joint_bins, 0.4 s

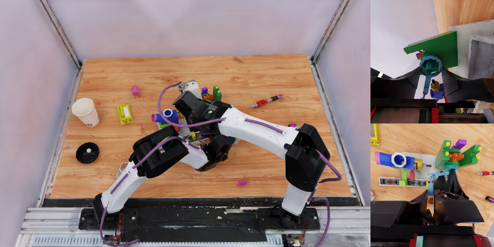R joints 53 101 83 -37 26 23, 306 -1 159, 66 15 -74, 34 -94 11, 13. L joints -62 135 71 50 -60 93, 380 -48 92, 99 -1 -13, -12 26 -96, 59. Camera -179 3 955, 51 4 -86, 1 -100 -4

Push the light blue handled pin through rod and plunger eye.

128 128 129 127 128 129 0 128 128 129 126 127 127 53
